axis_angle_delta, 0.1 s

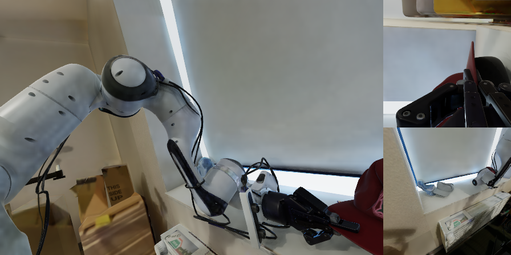R 429 -474 85, -34 -94 0, -1 0 -100, 4. Camera 43 -472 340, 78 62 2, 61 -76 -25

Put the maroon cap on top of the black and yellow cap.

position: 0.1 0.0 -1.4; rotation: -0.64 -0.76 0.10 0.4; gripper: 0.0
